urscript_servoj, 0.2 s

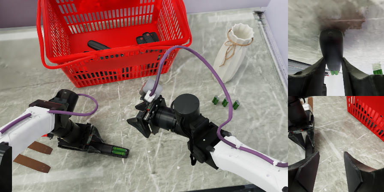R joints 39 90 46 26 -23 -3, 306 27 167, 44 86 -27, 88 -47 -7, 46. L joints -14 102 56 -45 18 -89, 252 152 29, -8 -31 -95, 97 -26 0, 32. Camera 14 0 870, 44 0 -90, -1 -100 0
servoj([0.6851, 1.5673, 0.8107, 0.4513, -0.3966, -0.0472]) # right
rq_move(128) # right
servoj([-0.2382, 1.7758, 0.9689, -0.7812, 0.3228, -1.5457]) # left
rq_move(167) # left

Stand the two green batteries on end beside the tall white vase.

servoj([0.7711, 1.6009, 0.5783, 0.8368, -0.4690, -0.0742]) # right
rq_move(255) # left
